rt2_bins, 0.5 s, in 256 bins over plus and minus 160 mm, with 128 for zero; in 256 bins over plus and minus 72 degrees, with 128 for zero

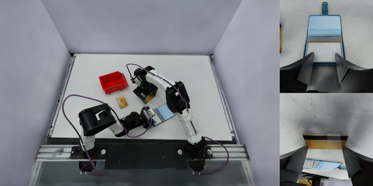R 354 -55 13, -1 -2 -100, 69 -72 0, 85. L 204 -73 23, 46 -84 -31, -88 -48 0, 50. Camera -164 9 946, 51 0 -86, 0 -100 0

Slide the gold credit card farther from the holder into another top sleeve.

0 124 127 171 128 128 112 42 128 128 128 128 128 128 120
